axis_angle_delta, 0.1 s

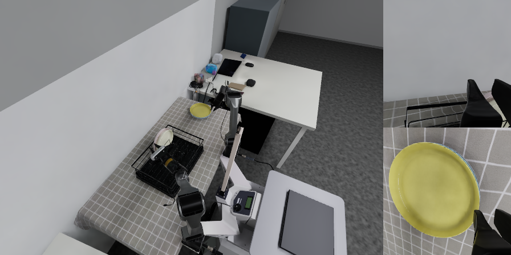R 265 -624 69, 33 7 -94, -92 -20 -34, 17. L 361 50 282, 94 -33 -5, -32 -93 18, 26. Camera -91 502 1101, 30 -61 -73, -89 -45 1

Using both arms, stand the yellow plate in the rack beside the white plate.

right position: 0.8 0.3 -1.7; rotation: -0.05 -0.99 0.15 0.5; gripper: 1.8
left position: 0.0 0.0 0.0; gripper: 2.6
